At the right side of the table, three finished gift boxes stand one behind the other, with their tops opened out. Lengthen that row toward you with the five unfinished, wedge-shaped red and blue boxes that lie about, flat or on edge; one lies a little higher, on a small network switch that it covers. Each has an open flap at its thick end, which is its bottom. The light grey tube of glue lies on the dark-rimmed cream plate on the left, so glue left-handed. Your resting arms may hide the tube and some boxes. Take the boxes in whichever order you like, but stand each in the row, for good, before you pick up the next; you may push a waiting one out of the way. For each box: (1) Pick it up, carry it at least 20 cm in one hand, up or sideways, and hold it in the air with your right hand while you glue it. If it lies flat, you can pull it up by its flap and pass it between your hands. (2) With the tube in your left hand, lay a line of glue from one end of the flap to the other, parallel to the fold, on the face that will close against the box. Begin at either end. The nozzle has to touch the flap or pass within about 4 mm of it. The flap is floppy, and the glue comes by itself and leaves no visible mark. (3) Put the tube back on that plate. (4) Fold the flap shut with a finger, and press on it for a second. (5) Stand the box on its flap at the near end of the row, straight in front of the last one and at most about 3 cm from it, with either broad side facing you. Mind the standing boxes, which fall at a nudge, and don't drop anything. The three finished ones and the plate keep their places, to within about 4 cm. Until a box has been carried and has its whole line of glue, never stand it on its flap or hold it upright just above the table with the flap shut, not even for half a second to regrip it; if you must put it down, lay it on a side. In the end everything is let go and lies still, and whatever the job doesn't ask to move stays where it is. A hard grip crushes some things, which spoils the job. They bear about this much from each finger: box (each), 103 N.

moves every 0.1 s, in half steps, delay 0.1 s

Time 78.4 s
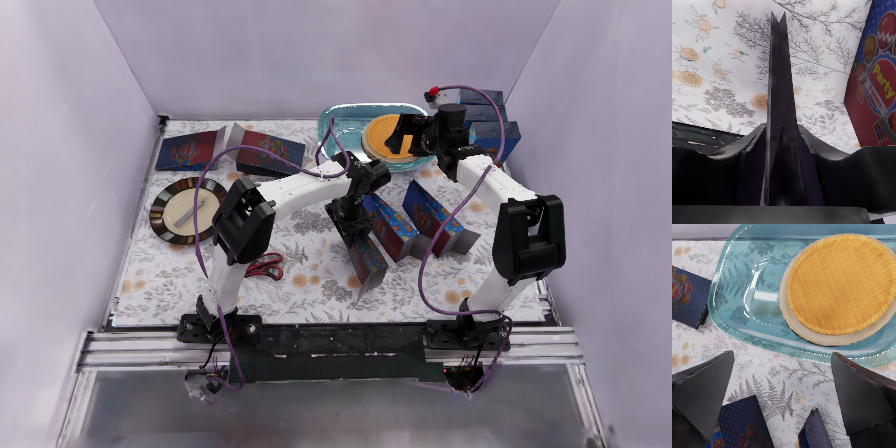C561 R546690421461546580591532526091 L512715358500600500591500542029

L447452521538536493490
L446448519543542494490
L444444520546544495490
R486510490487498506500 L449442524549544496490
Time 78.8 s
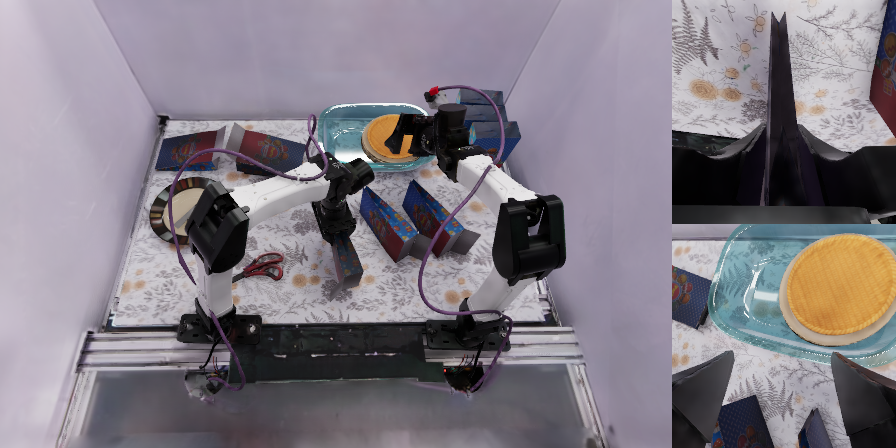C561 R546690421461546580591532526091 L503710358501599511596496527029

R474518476476494510500 L450444526550544497490
R454516463462492519495 L454448528551544499490
R433502457456490525495 L457448529550544502490
R419478456454490528493 L462448530552544501490
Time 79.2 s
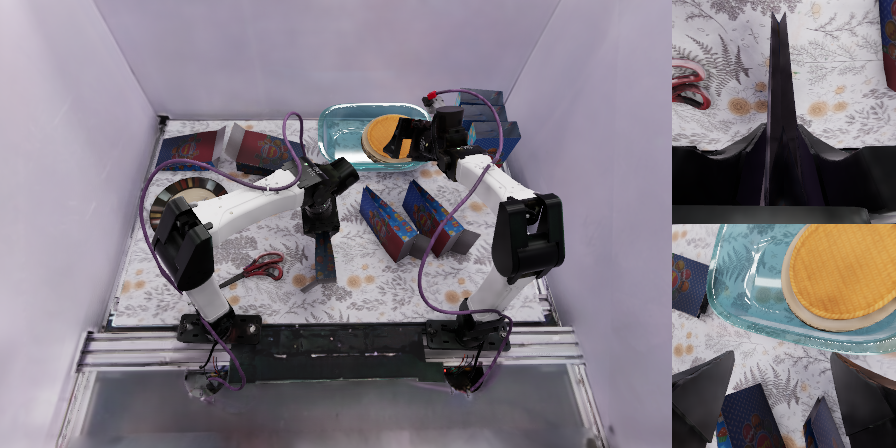C561 R543695417457555572589540522087 L493703359505595529600493503029

R417466453452490529500 L465448531553544502490
R423466451448490530495 L468450532553544502490
R431474449443490530500 L472448534553544502490
R434478447441490530500 L476450538553544502490
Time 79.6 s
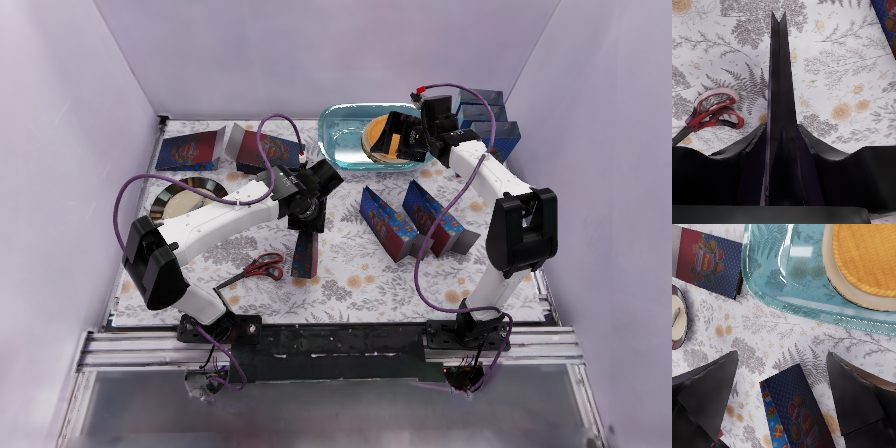C561 R532690412447562557582555517081 L486697360511589545598498481029

R438478445440490528500 L481450538553544502490
R438476445440490528495 L486452542556544503490
R439470446442488528495 L490454544556542503490
R440470445441488530494 L493454549558540502490
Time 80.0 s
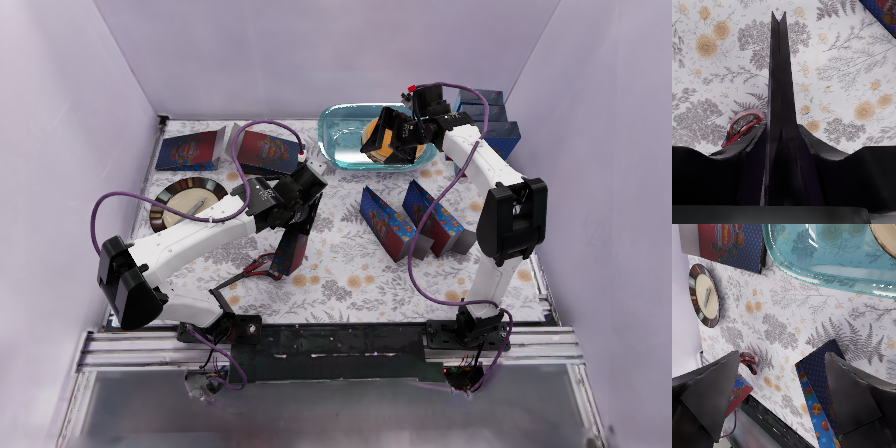C561 R525688408438568540575565505078 L483693362518581556593505463029

R443470446442488531500 L496454554558538502490
R443468446442486531500 L501454558559538501490
R443466446442486531500 L506454560559538501490
R443462446442486531500 L511456559559540501490
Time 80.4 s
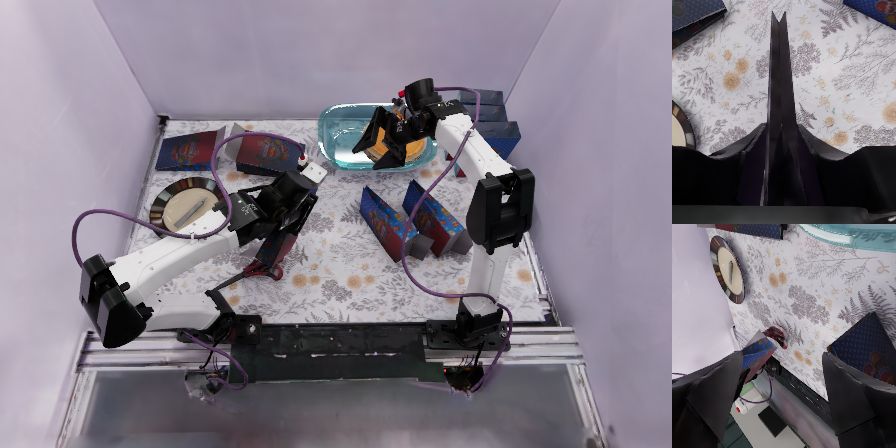C561 R518686403428567518566574489074 L479691366527569567582521446029

R443460446443486533500 L515454559560540498490
R445458445440486532500 L520454558560540498490
R445456445441484534500 L523452556562540497490
R444454448440484532500 L524448554564540498490
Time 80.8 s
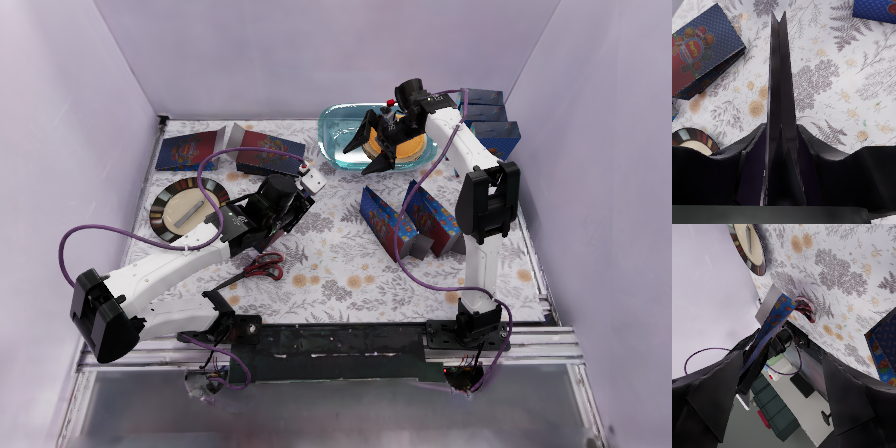C561 R512685399420560501558578476074 L478692372534559573571535439029

R448456445442486531500 L523448549564540498490
R461458456454488524500 L522444540553530495490
R466458460459490521500 L520442537552528494490
R468456468465492519500 L517442532550524493490
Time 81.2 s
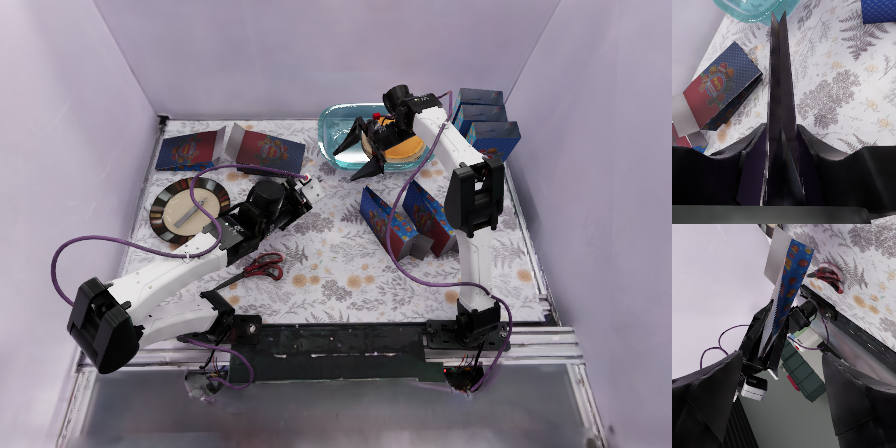C561 R505683393415549483552576460074 L478692377544546577558551436029

R469458469467492518500 L511452529548522494490
R476464473472494515500 L511452521540516492490
R480466479477494512500 L510450517538514493490
R485468483480496510500 L507450515538512493490
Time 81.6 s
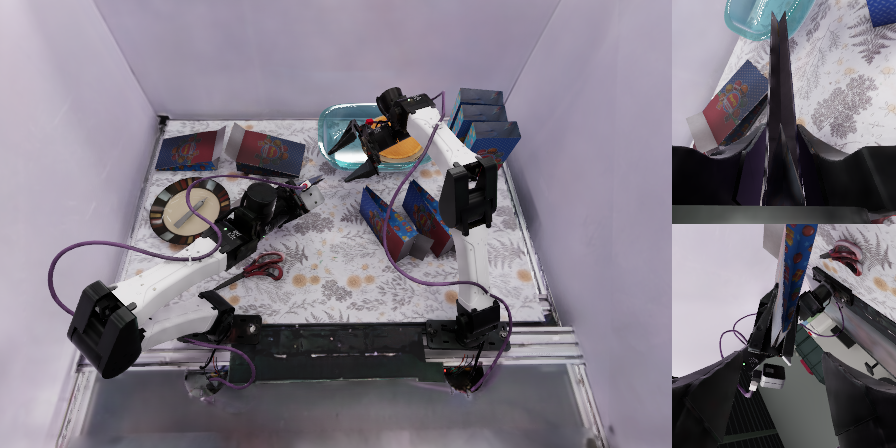C561 R502681391413543476549574454074 L478692380549539578551560438029

R486468485480496510500 L498458513539512495490
R488472484482496509500 L498460513534510493490
R489474486484496508500 L499458510534508493490
R492474486488498507500 L502454508532508492490
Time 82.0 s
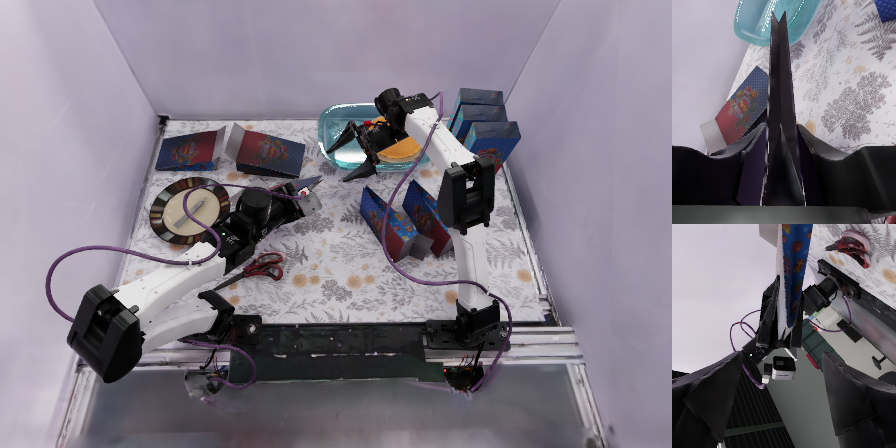C561 R501680391412541474548573451074 L476693381550535579546567441029

R493474488490498506500 L503456505529506489490
R493476488491498508500 L503456505524504490490
R493478488493498507500 L506454506520504487490
R495482491496498505500 L506456506519504488490
